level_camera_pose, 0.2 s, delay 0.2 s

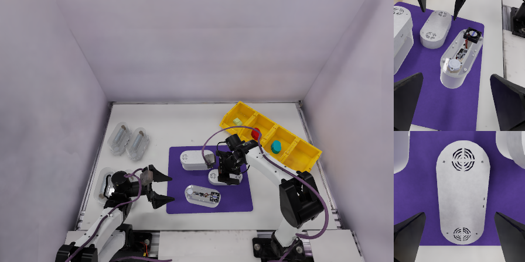R 127 917 366, -42 91 -2, -2 1 100, 86. L -116 842 274, 98 6 18, 19 -18 -97, 86. Camera 989, -1 84 55, 100 1 0
R532729342458591498498501600086 L471710319598506518519482403086

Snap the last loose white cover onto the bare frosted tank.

R532735343458591498499502600087 L471710319598506518519483403087
